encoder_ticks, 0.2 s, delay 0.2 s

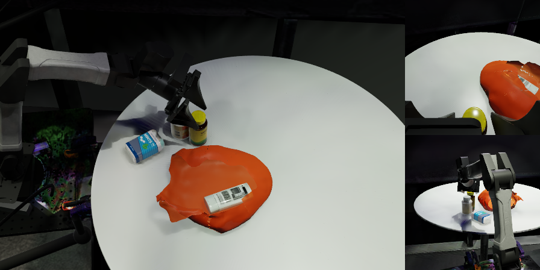R joints 19 106 84 -9 28 15, 513 106 103, 88 -19 -44, -22 -98 -1, 65. Camera 583 -723 1172, -4 58 -81, 100 8 1
2269,3249,3009,1950,2371,2224,65

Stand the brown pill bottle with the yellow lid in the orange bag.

2269,3249,3009,1950,2371,2224,24
